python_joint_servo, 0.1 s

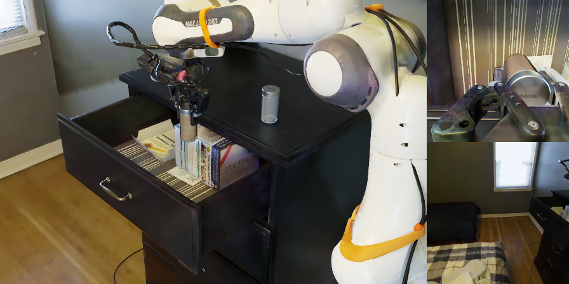R joints -12 8 8 -99 -2 107 85, 604 -44 47, 0 0 -100, 100 2 0, 45. Camera -290 695 678, 63 -58 -52, -68 -74 0
arm.servo_j([-0.208, 0.136, 0.145, -1.730, -0.029, 1.871, 1.484])
arm.gripper.move(0.045)

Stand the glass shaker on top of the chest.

arm.servo_j([-0.232, 0.178, 0.113, -1.511, -0.026, 1.694, 1.423])
arm.gripper.move(0.004)
